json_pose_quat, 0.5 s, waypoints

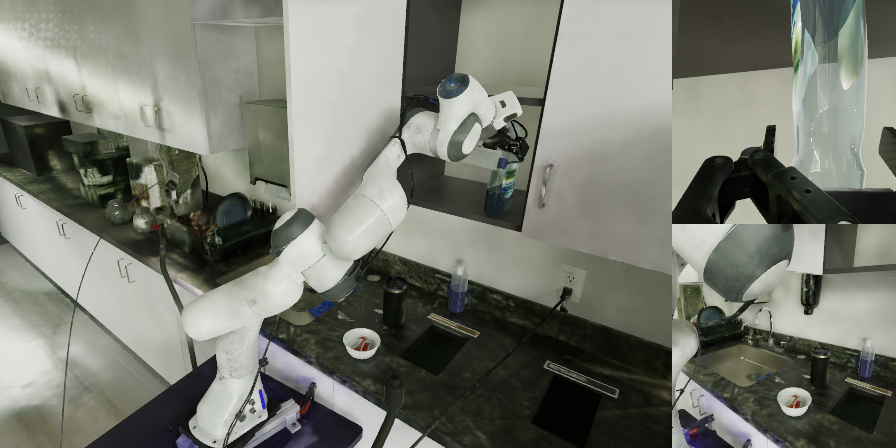R 572 -494 788, 81 -21 -55, 27 96 4, 76. Camera -609 -746 1048, 76 52 -38, 57 -82 0
{"arm": {"position": [0.572, -0.494, 0.788], "rotation": [0.471, 0.131, 0.871, -0.048], "gripper": 0.076}}

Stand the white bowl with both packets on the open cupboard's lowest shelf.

{"arm": {"position": [0.500, -0.474, 0.800], "rotation": [0.467, 0.130, 0.874, -0.044], "gripper": 0.077}}
